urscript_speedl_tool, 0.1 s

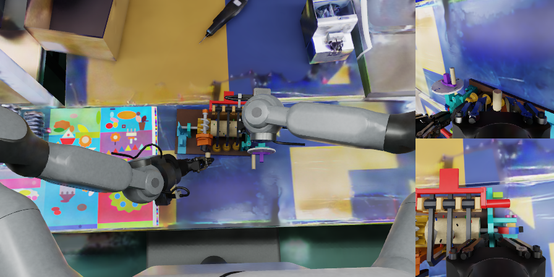R 126 1051 314, -1 98 18, 100 1 -2, 10. L -2 1059 221, 56 76 32, -81 58 2, 35. Camera 1135, 0 96 26, 100 0 0

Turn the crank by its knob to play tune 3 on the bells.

speedl(in_tool([0.000, 0.000, 0.000, 0.00, 0.00, 0.00]), a=5) # right
rq_move(255) # right
speedl(in_tool([0.000, -0.001, 0.014, 0.00, 0.00, 0.00]), a=5) # left
rq_move(152) # left
